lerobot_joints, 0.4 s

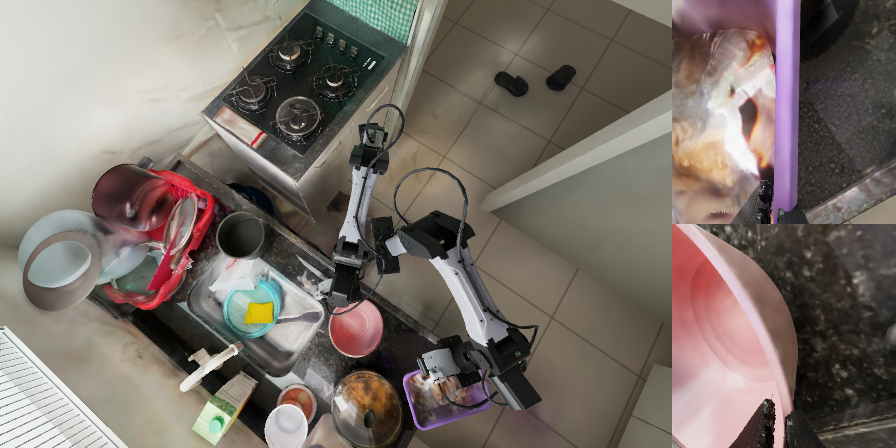R joints 72 137 119 -40 -14 70, 147 374 79, -6 55 -83, 7 -83 -56, 7. L joints 112 92 82 -62 29 101, -59 553 192, 35 43 -83, 18 -90 -39, 6. Camera 170 300 901, 0 -22 -98, -99 10 -2
{"right_j1.pos": 71.5, "right_j2.pos": 137.5, "right_j3.pos": 119.0, "right_j4.pos": -40.1, "right_j5.pos": -13.7, "right_j6.pos": 69.9, "right_grip.pos": 8, "left_j1.pos": 112.2, "left_j2.pos": 92.1, "left_j3.pos": 82.0, "left_j4.pos": -61.9, "left_j5.pos": 28.9, "left_j6.pos": 101.3, "left_grip.pos": 6}

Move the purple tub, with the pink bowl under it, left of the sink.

{"right_j1.pos": 71.4, "right_j2.pos": 137.3, "right_j3.pos": 117.3, "right_j4.pos": -38.5, "right_j5.pos": -13.6, "right_j6.pos": 69.4, "right_grip.pos": 0, "left_j1.pos": 112.2, "left_j2.pos": 92.1, "left_j3.pos": 82.0, "left_j4.pos": -61.9, "left_j5.pos": 28.9, "left_j6.pos": 101.3, "left_grip.pos": 0}
